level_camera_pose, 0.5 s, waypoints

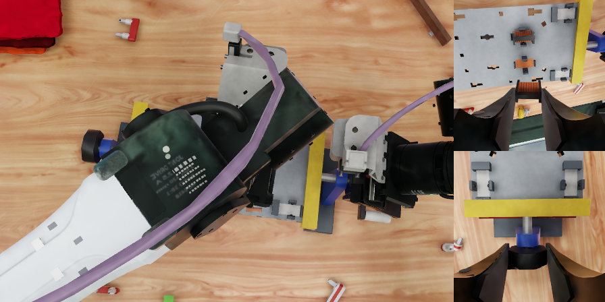R 160 639 120, -70 71 10, 13 -1 99, 44. L 15 558 113, 16 91 39, 98 -9 -20, 29. Camera 755, 0 97 24, 100 0 0
R540660280430571510513499599044 L504640278516591539598491480029

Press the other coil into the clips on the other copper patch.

R540660280430571510513499599000 L504645281509590543599496488000
